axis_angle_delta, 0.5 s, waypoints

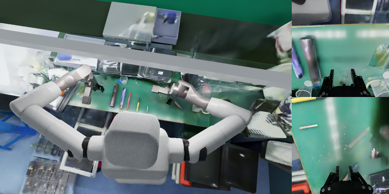R 336 -186 54, 8 11 -99, 95 -30 4, 25. L 385 303 77, -1 0 -100, 13 99 0, 47. Camera -1 -39 1139, 31 1 -95, 3 -100 0

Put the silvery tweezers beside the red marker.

right position: 2.1 -4.6 0.5; rotation: 0.08 0.03 -1.00 31.3; gripper: 2.5
left gripper: 4.7
